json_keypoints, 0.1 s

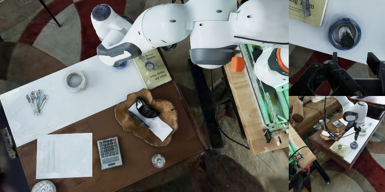R 598 -293 149, -1 -1 -100, 88 47 -1, 56. Camera 548 186 1271, -4 -20 -98, -98 21 0
{"arm": {"points": [599.2, -292.5, 269.4, 565.2, -311.4, 149.8, 631.8, -275.5, 149.0]}}

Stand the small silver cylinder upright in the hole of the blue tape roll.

{"arm": {"points": [593.0, -290.5, 271.8, 558.7, -308.4, 152.0, 625.5, -271.9, 151.6]}}
